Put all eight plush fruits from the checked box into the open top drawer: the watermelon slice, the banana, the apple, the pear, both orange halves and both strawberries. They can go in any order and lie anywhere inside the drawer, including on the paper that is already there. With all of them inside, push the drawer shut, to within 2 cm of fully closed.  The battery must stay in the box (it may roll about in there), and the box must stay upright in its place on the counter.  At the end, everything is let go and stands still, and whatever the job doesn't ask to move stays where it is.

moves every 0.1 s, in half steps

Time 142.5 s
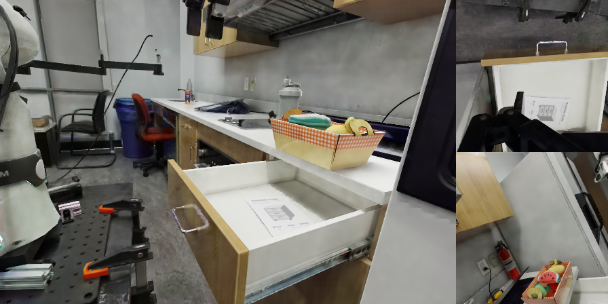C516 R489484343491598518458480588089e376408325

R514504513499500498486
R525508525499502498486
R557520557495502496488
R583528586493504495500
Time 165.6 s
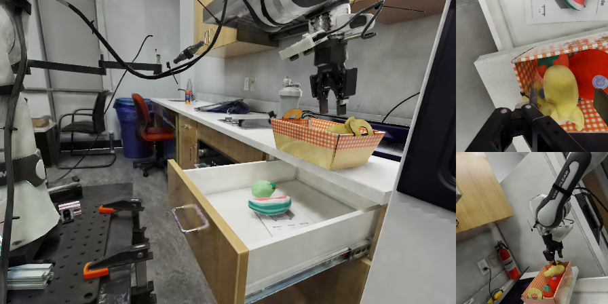C516 R567513394521598498479506597063e446414358

R500502504
R499502503
hold
hold
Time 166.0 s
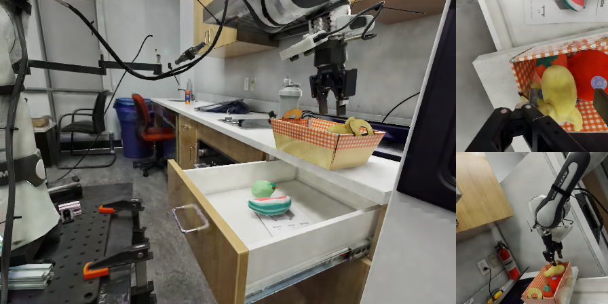C516 R568513394520598498478506597063e446414359

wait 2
R503516501
R505532502
R508548502
R513556502
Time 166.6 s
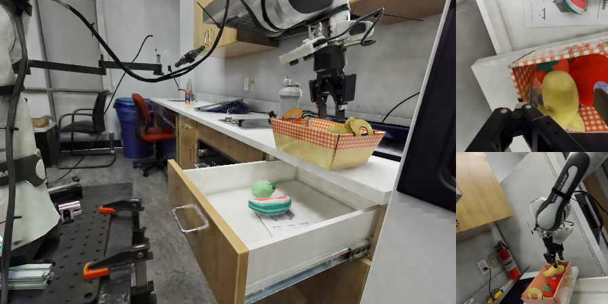C516 R567517394519598497478507597063e448415360

R518558504
R518556504
R517548502
R517542502
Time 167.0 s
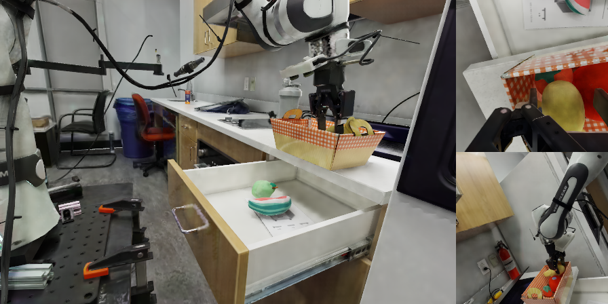C516 R569525394518598497478507597063e451418361

R514526501
R512512500
R510500501503500496460
R510492501504500495460
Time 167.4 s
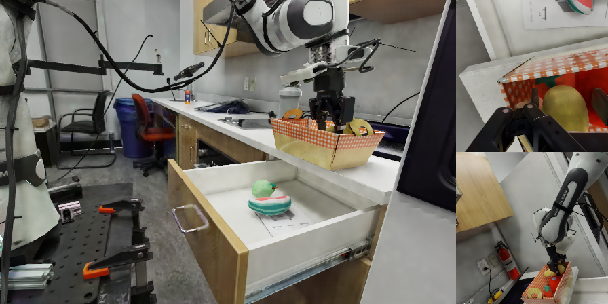C516 R569528394518598497478507597061e453419362

R508492502503500496460
R507496501503500496460
R504498500503500496460
R503498498503500498464
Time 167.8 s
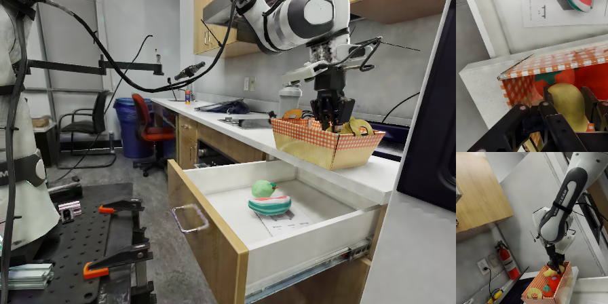C516 R570527395519598497478507597035e453419362

R503498498503500498465
R503498498503500496465
hold
hold
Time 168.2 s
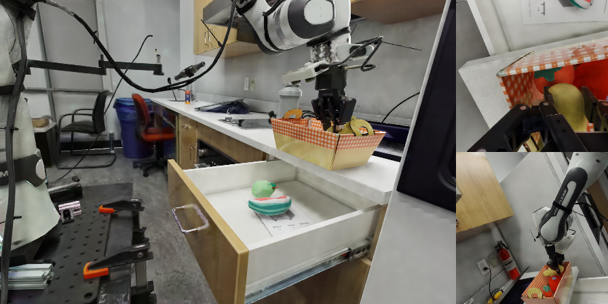C516 R571527395520598498478506597035e453419362

R496502497
R495502498
R495502498
R495500498
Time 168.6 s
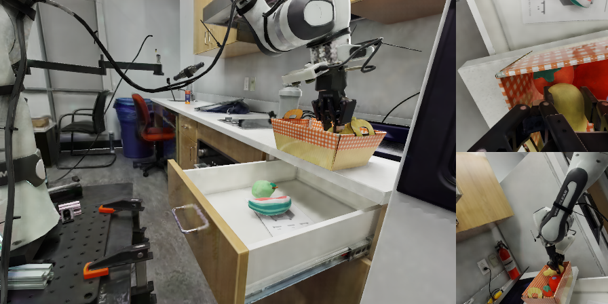C516 R571527395521598499478506597035e453419362

R495498498
R495498498
R495498498
R497498499
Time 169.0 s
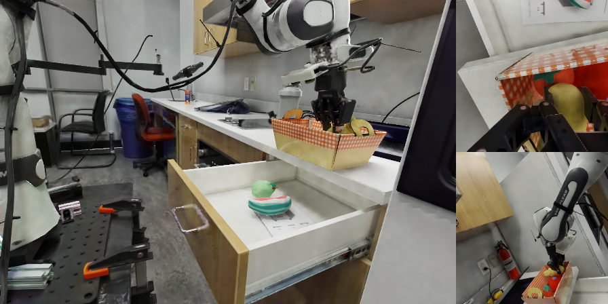C516 R570528395520598499478506597035e453419361

R497498499
hold
R497482506
R495464512
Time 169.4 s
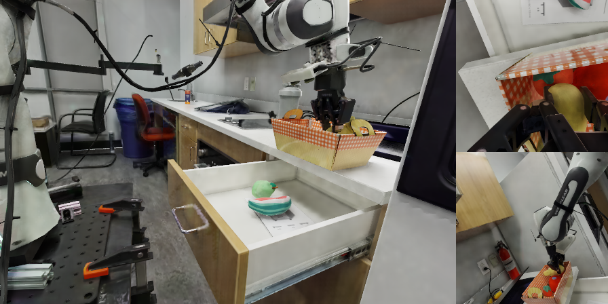C516 R570527395521598499478506597035e452418361

R487424526
R479388537
R460366534500502504490
R446360526
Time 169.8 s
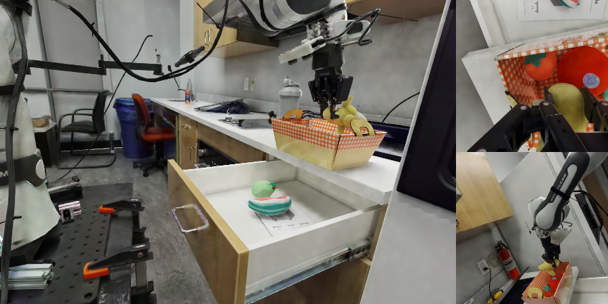C516 R567512399521598500476505597035e446414359

R414392489512502509490
R389424454521500513490
R364464421529498518490
R348488397534494520490
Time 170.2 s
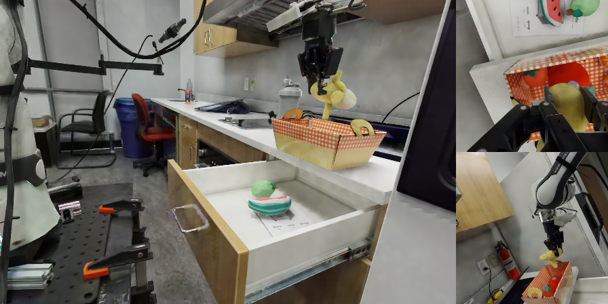C516 R554500393516598509475495597035e433406351

R341502388537492521490
R336506388539492520490
R344528397544490521490
R354548408548490521490
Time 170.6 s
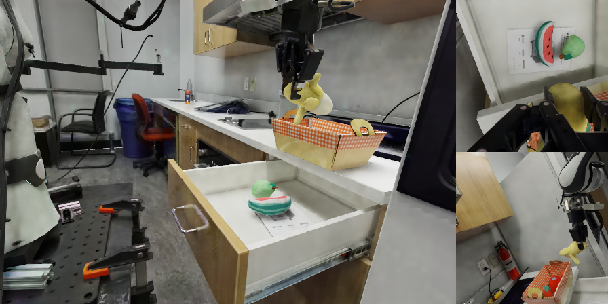C516 R532503375504596528472475593034e418402341

R393588432538492515490
R430622452525496509490
R479648487514498504490
R519666510507500501490
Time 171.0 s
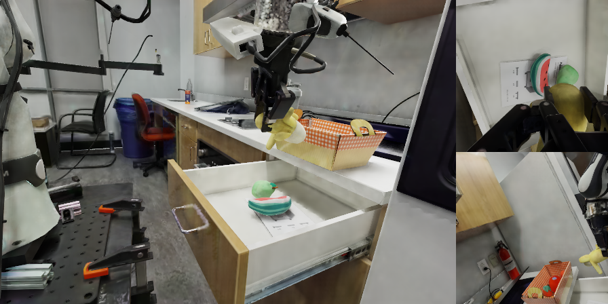C516 R519520366498591541471461587034e417402338

R554674522
R573682528
R582676527
R587668529
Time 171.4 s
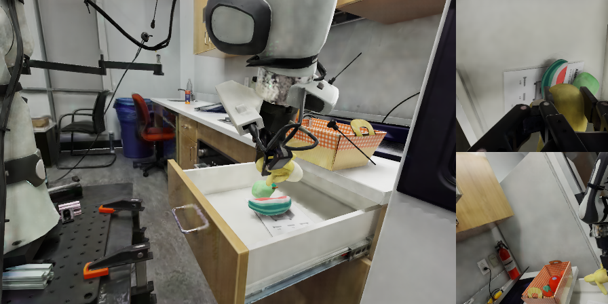C516 R522541369498591542471459586034e433406345

R584644526
R579624522
R569598516
R562582513
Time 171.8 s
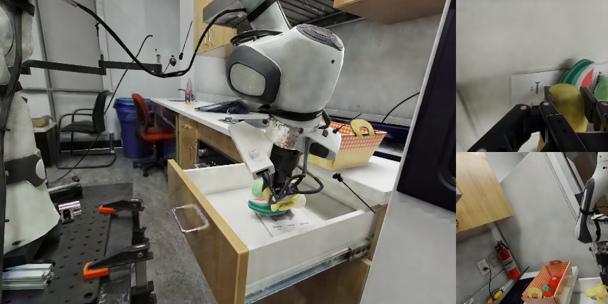C516 R528562373496591541471460587034e451416353

R555564508
R550552507
R543536503
R539524504
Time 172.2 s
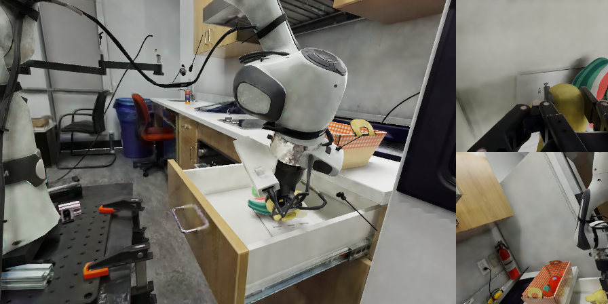C516 R531568373496591541470460587034e457420355

R536516503501504497528
R533512502501504497528
R531510501501504497528
R529510502501504497520
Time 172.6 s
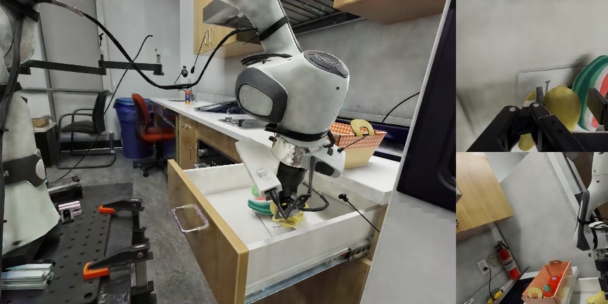C516 R532569374497591541470460587056e458421355

R526510501501504497511
R523510501
R516510500
R509506500
